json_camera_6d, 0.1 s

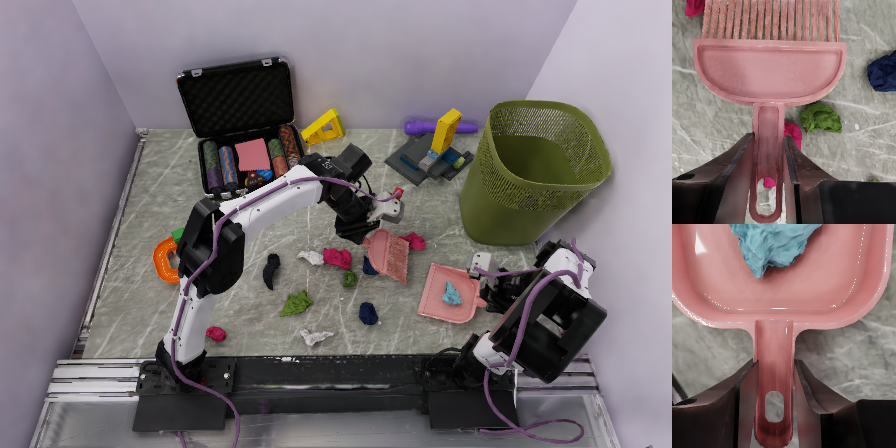R 358 184 947, -47 29 83, 36 -80 48, 26. L 59 28 947, 57 54 62, -16 82 -55, 21. Camera 947, 3 -52 -85
{"right": {"position": [0.358, 0.184, 0.947], "rotation": [-0.803, -0.529, -0.274, 0.359, -0.797, 0.485], "gripper": 0.026}, "left": {"position": [0.059, 0.028, 0.947], "rotation": [0.808, -0.210, -0.550, -0.165, 0.816, -0.554], "gripper": 0.021}}

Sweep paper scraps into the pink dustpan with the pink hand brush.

{"right": {"position": [0.358, 0.184, 0.947], "rotation": [-0.803, -0.529, -0.274, 0.359, -0.797, 0.485], "gripper": 0.000}, "left": {"position": [0.051, 0.011, 0.929], "rotation": [0.763, -0.250, -0.596, -0.143, 0.834, -0.533], "gripper": 0.000}}
